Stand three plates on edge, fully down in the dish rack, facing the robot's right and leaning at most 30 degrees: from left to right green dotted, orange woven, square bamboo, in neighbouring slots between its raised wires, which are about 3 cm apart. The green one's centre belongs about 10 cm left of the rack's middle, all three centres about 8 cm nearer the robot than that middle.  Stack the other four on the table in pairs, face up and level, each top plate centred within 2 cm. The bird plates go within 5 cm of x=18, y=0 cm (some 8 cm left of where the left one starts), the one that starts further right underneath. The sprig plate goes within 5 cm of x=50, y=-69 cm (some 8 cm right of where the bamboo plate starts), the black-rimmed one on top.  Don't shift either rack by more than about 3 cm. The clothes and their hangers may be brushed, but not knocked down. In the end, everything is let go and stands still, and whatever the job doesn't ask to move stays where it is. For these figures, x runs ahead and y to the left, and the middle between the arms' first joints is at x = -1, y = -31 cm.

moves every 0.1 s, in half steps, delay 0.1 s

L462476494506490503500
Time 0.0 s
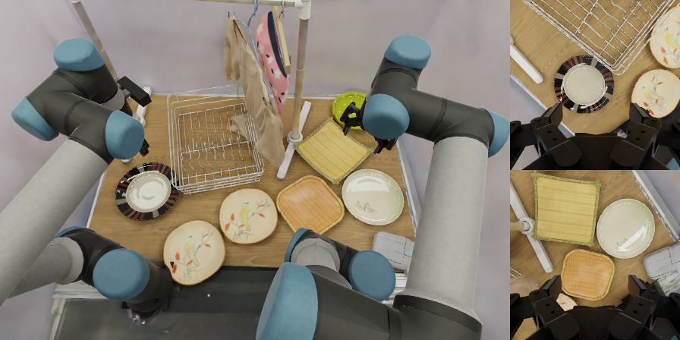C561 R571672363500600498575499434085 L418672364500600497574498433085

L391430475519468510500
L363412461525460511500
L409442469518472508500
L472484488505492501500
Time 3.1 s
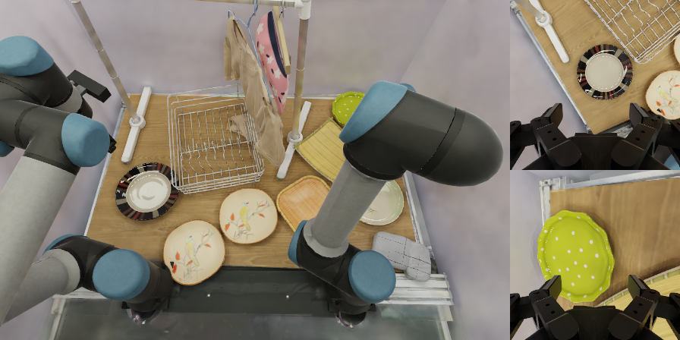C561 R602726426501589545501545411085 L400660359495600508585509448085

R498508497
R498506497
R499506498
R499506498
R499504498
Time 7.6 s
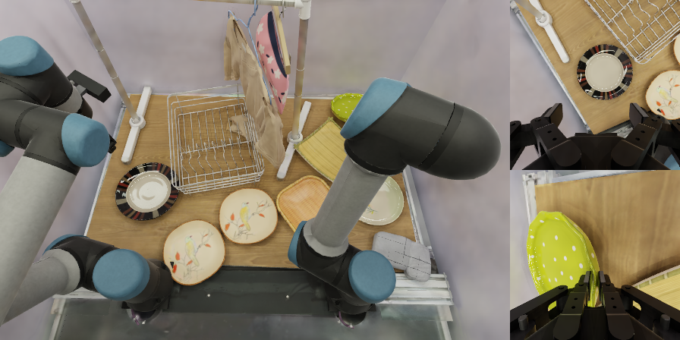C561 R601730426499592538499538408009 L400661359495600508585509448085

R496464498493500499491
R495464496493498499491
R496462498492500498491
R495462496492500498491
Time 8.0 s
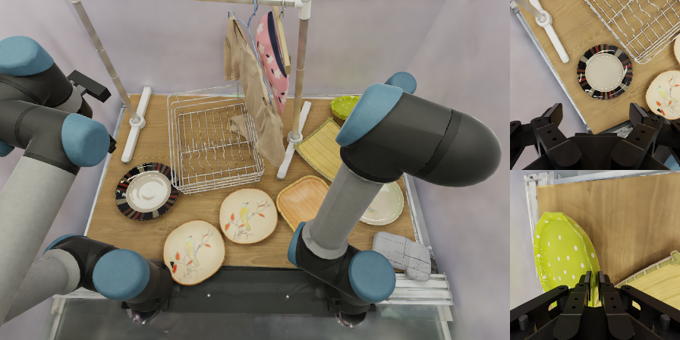C561 R600724424499594533499533406008 L400661359495600508585509448085

R495462496490500499491
R494464494490498499492
R495464496492498498492
R495464496492500498492
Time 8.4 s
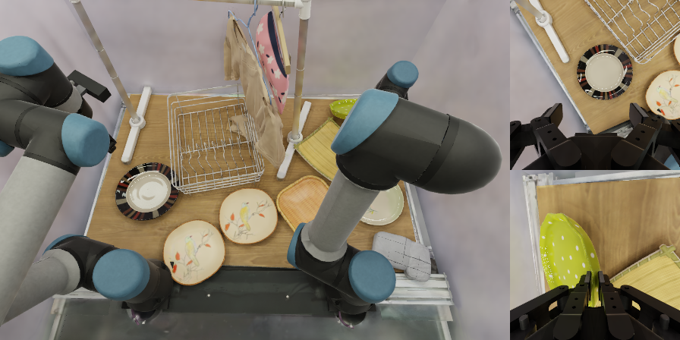C561 R599719423499596526499526404008 L400661359495600508585509448085

R495464496490500499492
R494462494489500497492
R495462496489498497492
R495462496492498498492
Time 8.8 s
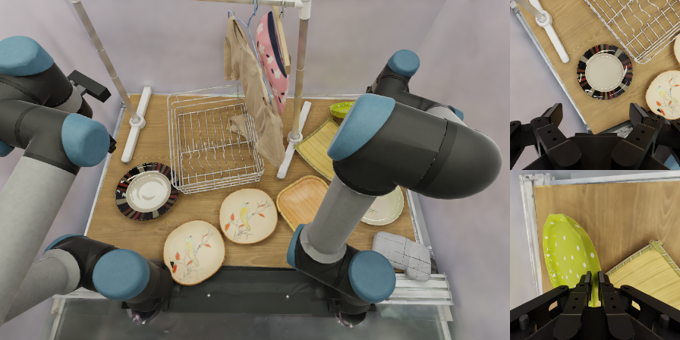C561 R598714422499598519499519402008 L400661359495600508585509448085

R496464498492500498492
R496474498
R498482501
R499490503
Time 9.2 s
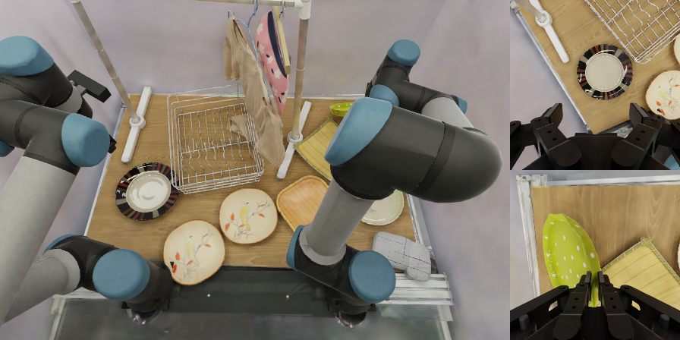C561 R597711421500599515499515401008 L400661359495600508585509448085

R502490503
R502490503
R501490502
R501494502
hold
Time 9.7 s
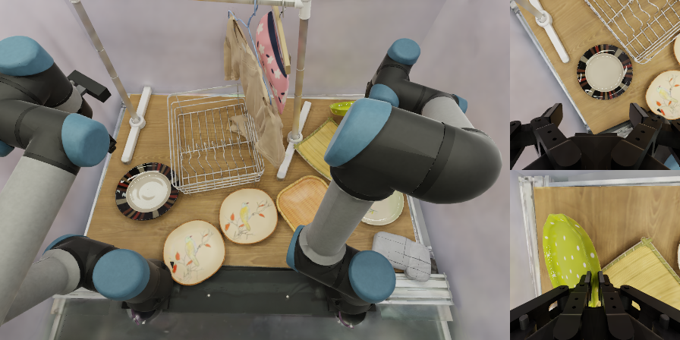C561 R597710421500599515499515401008 L400661359495600508585509448085

hold
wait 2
R488494491498500501492
R453482462493506504492
R407464417487514505492
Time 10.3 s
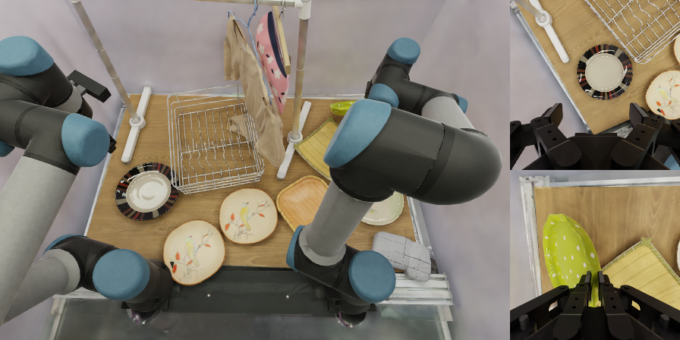C561 R595708420500599514498514401008 L400661359495600508585509448085

R367452368480522505492
R344446322473526501492
R336450285468530500492
R343458256468532495492
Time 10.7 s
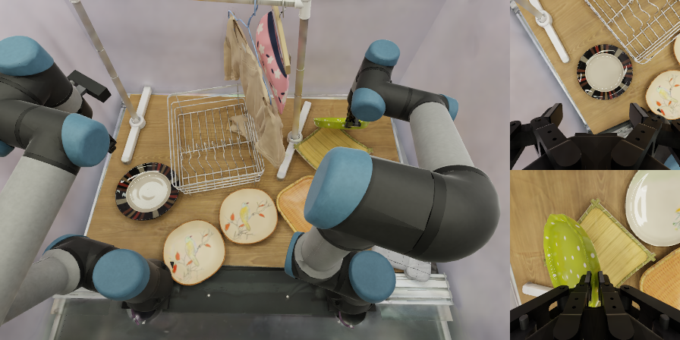C561 R572700396499600502485502401008 L400661359495600508585509448085

R365472243469532490492
R395486242471530485492
R423498260472528484492
R450506291477522483492
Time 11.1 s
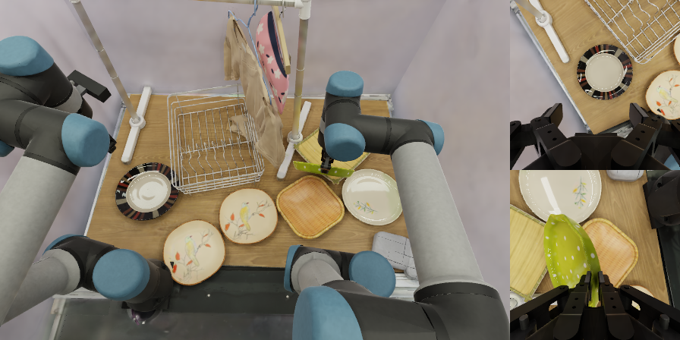C561 R549694350504598482466485407008 L400661359495600508585509448085

R471512339483516487492
R486512398490510490492
R495508455495506496493
R499504487
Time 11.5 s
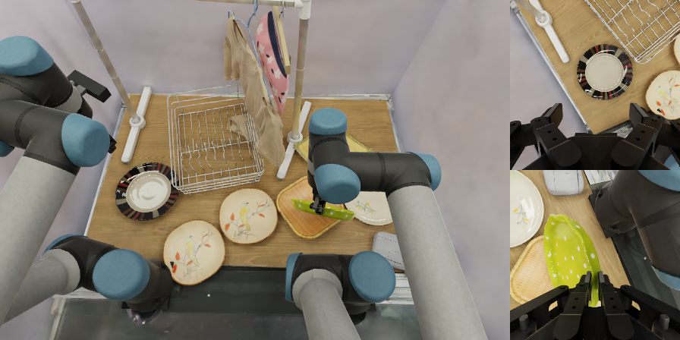C561 R543695323510596473455480413008 L400661359495600508585509448085

R501504497
R500504496
R500504496
R501504497
hold
